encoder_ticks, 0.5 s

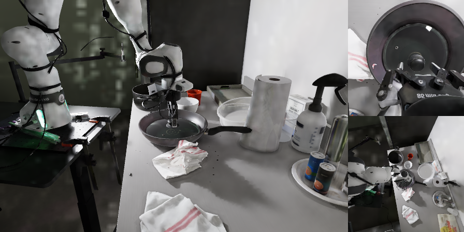R joints 8 28 5 -133 -10 161 3, 495 132 55, 0 0 -100, -32 95 0, 88. Camera 671 -777 503, -17 90 -41, 98 18 -1
2142,2367,2105,535,1938,3879,2087,88

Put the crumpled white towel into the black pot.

2078,2300,2130,530,1949,3814,1994,88
